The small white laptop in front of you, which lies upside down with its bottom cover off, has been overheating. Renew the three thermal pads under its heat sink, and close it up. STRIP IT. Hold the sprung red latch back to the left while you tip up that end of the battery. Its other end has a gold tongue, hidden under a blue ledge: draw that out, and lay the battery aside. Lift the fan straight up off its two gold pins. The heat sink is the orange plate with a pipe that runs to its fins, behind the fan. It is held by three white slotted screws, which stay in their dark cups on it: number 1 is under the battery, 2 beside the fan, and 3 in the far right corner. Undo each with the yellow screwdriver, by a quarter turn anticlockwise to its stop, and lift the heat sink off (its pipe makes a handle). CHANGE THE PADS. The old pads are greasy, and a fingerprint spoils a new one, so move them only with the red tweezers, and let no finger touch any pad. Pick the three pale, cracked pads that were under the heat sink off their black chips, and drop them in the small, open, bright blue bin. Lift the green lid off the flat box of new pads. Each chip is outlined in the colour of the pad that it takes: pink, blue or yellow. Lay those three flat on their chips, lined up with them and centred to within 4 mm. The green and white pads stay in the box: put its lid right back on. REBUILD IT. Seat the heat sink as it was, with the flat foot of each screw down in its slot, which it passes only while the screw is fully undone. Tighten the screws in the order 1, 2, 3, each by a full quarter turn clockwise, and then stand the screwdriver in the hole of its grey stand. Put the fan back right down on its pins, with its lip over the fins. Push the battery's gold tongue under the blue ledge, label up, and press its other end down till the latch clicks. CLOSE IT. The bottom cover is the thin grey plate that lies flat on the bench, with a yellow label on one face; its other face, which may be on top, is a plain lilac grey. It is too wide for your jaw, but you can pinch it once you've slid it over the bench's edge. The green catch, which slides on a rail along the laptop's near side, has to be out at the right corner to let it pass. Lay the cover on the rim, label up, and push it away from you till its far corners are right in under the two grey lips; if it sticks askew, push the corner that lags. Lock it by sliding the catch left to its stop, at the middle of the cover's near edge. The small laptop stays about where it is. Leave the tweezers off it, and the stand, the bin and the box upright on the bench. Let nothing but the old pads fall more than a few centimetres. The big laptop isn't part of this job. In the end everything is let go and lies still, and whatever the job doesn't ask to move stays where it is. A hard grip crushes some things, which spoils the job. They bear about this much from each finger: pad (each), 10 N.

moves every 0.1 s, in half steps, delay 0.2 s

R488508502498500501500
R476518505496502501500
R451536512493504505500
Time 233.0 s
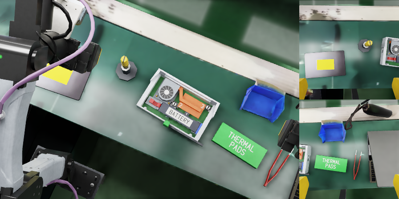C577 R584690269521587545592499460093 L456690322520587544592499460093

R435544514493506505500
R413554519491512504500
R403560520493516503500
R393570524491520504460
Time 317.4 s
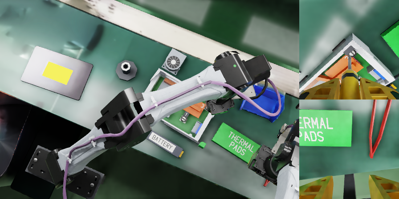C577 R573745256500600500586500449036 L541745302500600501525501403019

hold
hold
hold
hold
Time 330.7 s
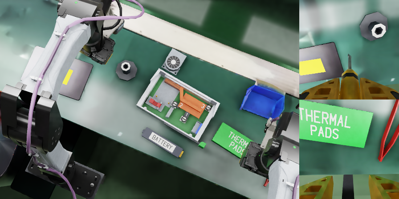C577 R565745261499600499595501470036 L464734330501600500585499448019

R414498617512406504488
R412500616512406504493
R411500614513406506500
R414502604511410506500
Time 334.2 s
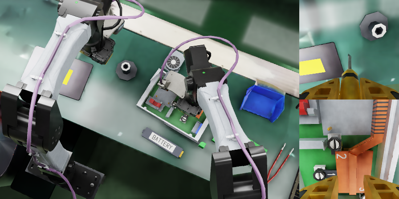C577 R527759303493600503551501586024 L464734330501600499585499448019

R506518504
R505518502
R505518502
R505512502
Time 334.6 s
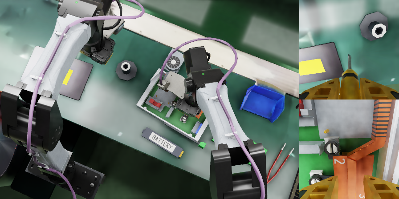C577 R527760303492600504551501586024 L464734330501600499585499448019

R507508502
R507506502
R506504500
R506504500
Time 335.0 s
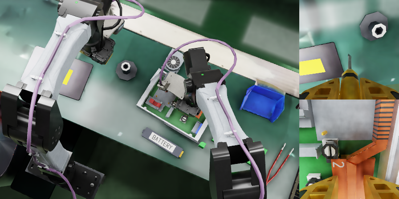C577 R526762304492600504551501586024 L464734330501600499585499448019

R506504500
R504504500
R502504499
hold
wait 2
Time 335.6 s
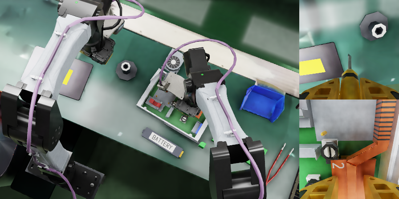C577 R526762304492600503551501586024 L464734330501600499585499448019

hold
R502500499500502500481
R502500499500502500481
R502500499500502500492
hold
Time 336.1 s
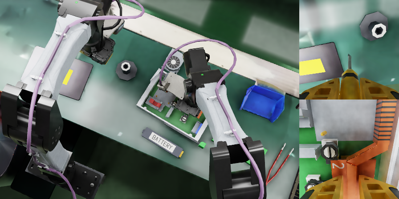C577 R526762304492600504551501586010 L464734330501600499585499448019

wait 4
R502490499
R502480499
R501480502
R501480502
R501480502
R501480502
R501480502
R501480502
R501480502
R501480502
R501482502
R501484504
R501486504
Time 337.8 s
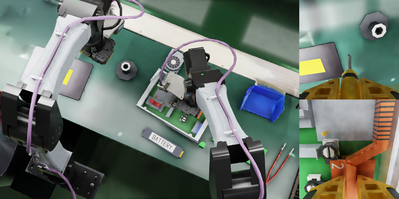C577 R526762303492600503551502586010 L464734330501600499585499448019

R501488504
R500490504
R500492506
R500492504
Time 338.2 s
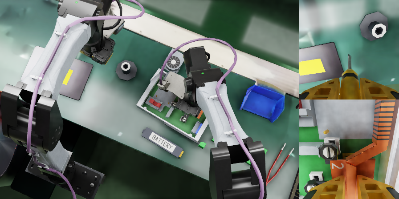C577 R526761303492600502551502586010 L464734330501600499585499448019

R500494504
R500496504
R501500504
R501502504
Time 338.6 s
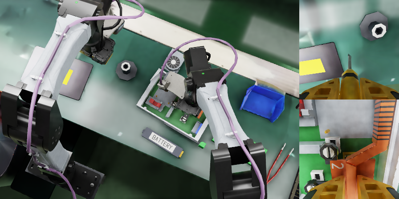C577 R526760303492600503551502586010 L464734330501600499585499448019

R501502504
R501502504
R501502504
R501502504
R501502504
R501502504
R500502504
hold
R498490501
R497478499
R494464496
R493452492
R494450490
R496452489
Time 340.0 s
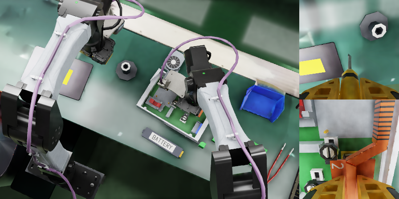C577 R527757304492600505552500586010 L464734330501600499585499448019

R496456484
R497458480493500498491
R506448487493498498491
R514436497493496498491
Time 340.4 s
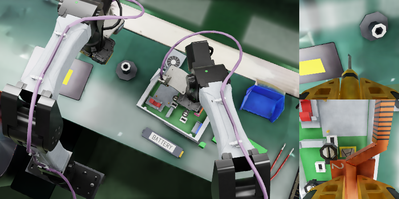C577 R526750305492599507552498586010 L464734330501600499585499448019

R538446520493492498491
R562470534491488499491
R577504539486484497491
R574538536478480498491
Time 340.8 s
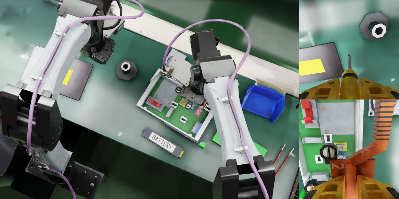C577 R529738310492599512551494586010 L464734330501600499585499448019

R558552527473476497491
R548548524476476499491
R536546516479478502491
R532550511481480501491
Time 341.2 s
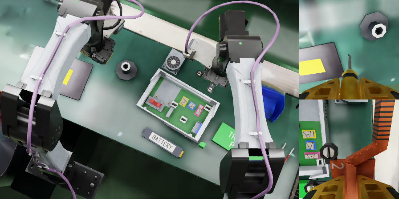C577 R544737321493599512547493588010 L464734330501600499585499448019

R521566498480484503491
R510578494480486503491
R500586489482490503491
R494590490484492504491
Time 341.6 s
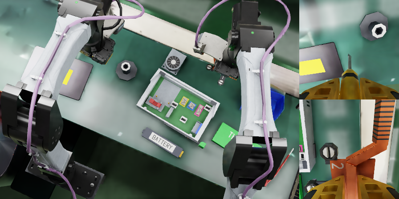C577 R549739325494599510542493590010 L464734330501600499585499448019

R491598488484492504491
R493600492486494503491
R492598497489494504491
R494602496489496504491
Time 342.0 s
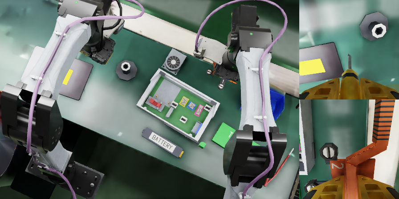C577 R550746324494600507541496591010 L464734330501600499585499448019

R493602494489496504491
R493600492489496504491
R493592492489496504491
R492584490489496504491
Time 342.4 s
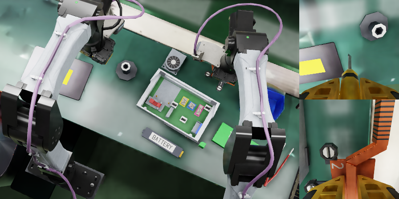C577 R550753324494600507541496591010 L464734330501600499585499448019

R492580490489496504491
R492578486486496503491
R492572484486496503491
R491568482486496503491
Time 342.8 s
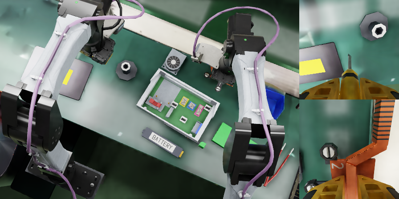C577 R550756326494599509541495591010 L464734330501600499585499448019

R492562479484496504491
R492560479484496504491
R493558481484496504491
R493558481484496504491
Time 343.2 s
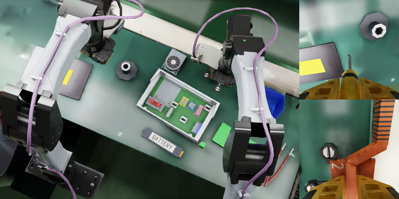C577 R550757326494599509541495591010 L464734330501600499585499448019

R493552481486496503491
R492532486493496503491
R493510494
R495500498
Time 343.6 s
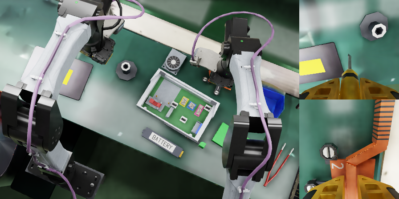C577 R549764324493600503540500592010 L464734330501600499585499448019

R494500496
R494500496
R496500495
R498500494
R498500494
R496500495
R496500495
R498500494
R499500496
R499500498
R500498500
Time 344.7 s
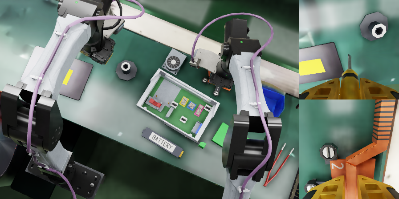C577 R549764324493600504539499592010 L464734330501600499585499448019

R501498502498500501515
R500498500498500501515
R498498501498500501513
hold
hold
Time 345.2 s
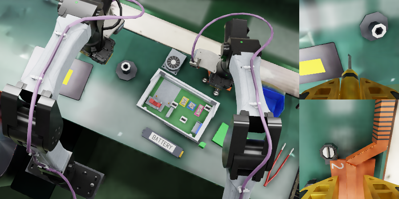C577 R549764324493600504539499592023 L464734330501600499585499448019

hold
R500488500
R501478502
R501466502
R500458504
R499442503
R500426500
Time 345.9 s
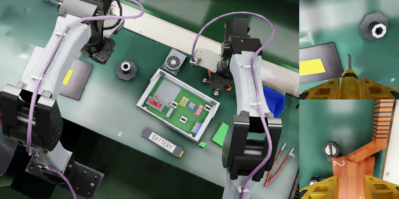C577 R549762324493600503539500592024 L464734330501600499585499448019

R503406492
R505398481500502500500
R512408442497506499540
R521412415499508496540
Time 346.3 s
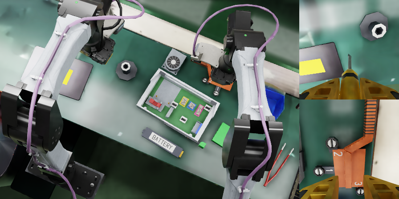C577 R549754324492600502539501592024 L464734330501600499585499448019

R533422385502512495536
R541432373505516492516
R546450379509516490508
R547464400512516487500
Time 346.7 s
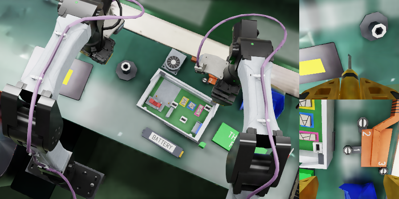C577 R552747306492600495542508590078 L464734330501600499585499448019

R547472417514514486500
R545476423513514484500
R544478430513512484500
R543482434513510484500
